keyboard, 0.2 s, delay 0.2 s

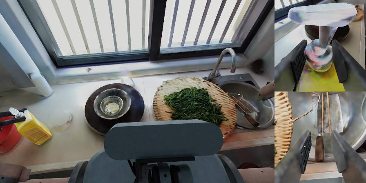R 682 716 513, -1 96 28, 100 1 2, 29. L -545 624 360, 77 41 49, 54 -1 -84, 35. Camera 869, -1 78 62, 100 2 0

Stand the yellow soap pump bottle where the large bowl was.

L> x35
